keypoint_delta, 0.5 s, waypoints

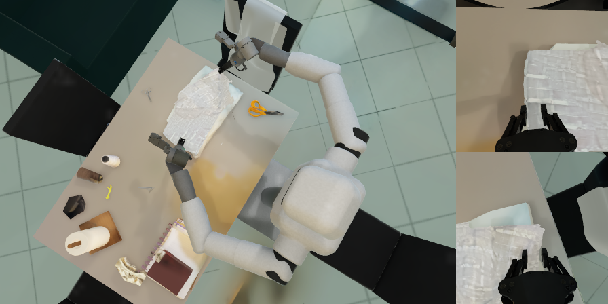R -24 1257 571, -41 91 6, 73 29 62, 26. L -229 1272 209, -15 92 37, 46 -27 85, 27. Camera 1356, 0 99 13, 100 0 0

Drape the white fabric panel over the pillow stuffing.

R536446517496498497502501502 L499446464500499504497501496
